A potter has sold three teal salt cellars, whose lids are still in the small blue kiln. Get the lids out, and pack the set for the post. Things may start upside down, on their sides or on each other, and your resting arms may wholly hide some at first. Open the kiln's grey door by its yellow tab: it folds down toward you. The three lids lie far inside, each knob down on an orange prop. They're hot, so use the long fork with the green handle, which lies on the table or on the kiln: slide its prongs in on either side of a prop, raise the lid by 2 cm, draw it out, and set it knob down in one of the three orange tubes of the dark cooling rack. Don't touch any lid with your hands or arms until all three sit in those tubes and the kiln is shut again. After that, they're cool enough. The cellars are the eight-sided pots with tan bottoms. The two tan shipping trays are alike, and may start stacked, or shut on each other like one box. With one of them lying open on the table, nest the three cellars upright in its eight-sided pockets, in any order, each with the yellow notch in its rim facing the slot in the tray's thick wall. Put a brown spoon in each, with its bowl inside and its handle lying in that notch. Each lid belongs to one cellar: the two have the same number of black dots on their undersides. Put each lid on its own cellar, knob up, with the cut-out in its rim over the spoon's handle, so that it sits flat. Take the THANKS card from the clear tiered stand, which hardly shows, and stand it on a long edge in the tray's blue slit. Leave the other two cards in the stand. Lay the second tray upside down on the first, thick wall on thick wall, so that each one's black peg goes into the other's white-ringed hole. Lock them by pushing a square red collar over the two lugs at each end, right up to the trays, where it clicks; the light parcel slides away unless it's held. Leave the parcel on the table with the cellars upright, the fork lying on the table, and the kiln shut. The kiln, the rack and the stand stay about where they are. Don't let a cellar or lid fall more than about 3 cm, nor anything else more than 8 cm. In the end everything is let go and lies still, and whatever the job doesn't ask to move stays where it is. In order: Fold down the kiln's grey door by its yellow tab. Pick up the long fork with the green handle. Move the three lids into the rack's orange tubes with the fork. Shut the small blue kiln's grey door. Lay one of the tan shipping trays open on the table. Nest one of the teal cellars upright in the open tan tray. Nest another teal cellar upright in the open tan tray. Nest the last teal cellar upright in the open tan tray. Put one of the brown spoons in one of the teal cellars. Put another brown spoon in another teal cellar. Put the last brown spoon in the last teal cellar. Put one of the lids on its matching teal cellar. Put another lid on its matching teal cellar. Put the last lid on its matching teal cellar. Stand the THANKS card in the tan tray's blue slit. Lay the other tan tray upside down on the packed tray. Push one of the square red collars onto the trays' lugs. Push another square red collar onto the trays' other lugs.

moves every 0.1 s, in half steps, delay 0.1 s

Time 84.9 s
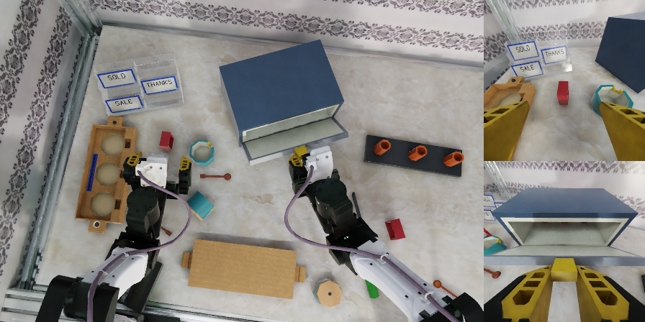C576 R535708308476544587597502526026 L454714310507537593599506490093

R512642454462498487500
R512642454462498487500
R512642454462498487500
R512642454462498487500
R512642454462498487500
R512642454463498486500
R512642454462498487500
R500500500500500500500
hold
R500504500
R500506500
R499514493
R500522487496500498500
R502532483493500498500
R502540480493500498500
R504550476490500497500
R505560473489500496500
R505570471486500496500
R505580468483498495500
R505590468482498494500
R506598465479498493500
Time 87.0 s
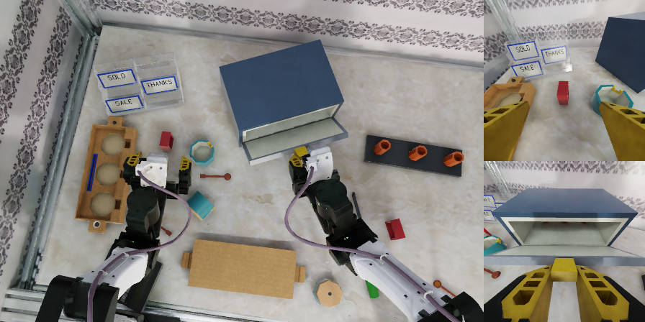C576 R535709307476543587597502526026 L454714310507537593599506490093

R507608467477498493500
R507616467475498491500
R507616467473498491500
R507624467471500490500
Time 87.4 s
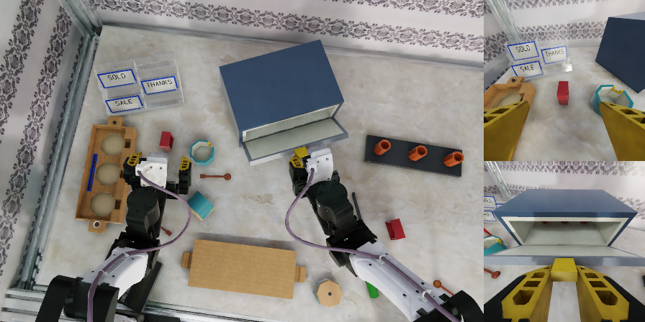C576 R535709307476541588597502526026 L454714310507537593599506490093

R507630467469498489500
R507636467469498489500
R508634465467498488500
R510640464464498487500
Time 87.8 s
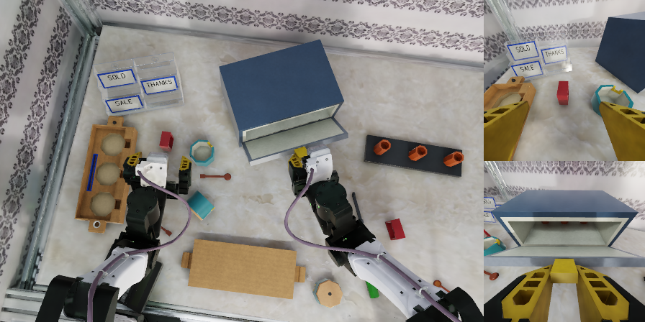C576 R535710308476540588597502526026 L454714310507537593599506490093

R510644464462498487500
R510642464462498487500
R500500500500500500500
R500500500
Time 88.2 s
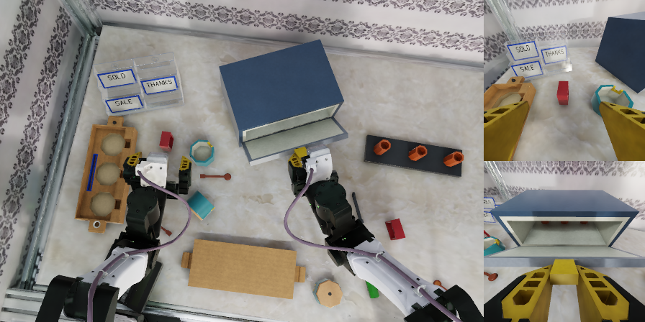C576 R535710308476540589597502526026 L454714310507537593599506490093

R500504500
R500504500
R504518492489500496500
R505532483479500493500
R505538481473500491500
R507544477470500491500
R508552471467500490500
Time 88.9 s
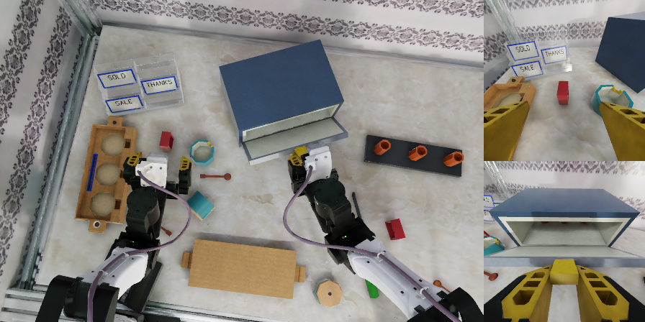C576 R535709309477543587597501525026 L454714310507537593599506490093

R510562467464498490500
R511574463463498489500
R513582459460498488500
R514592456459498489500
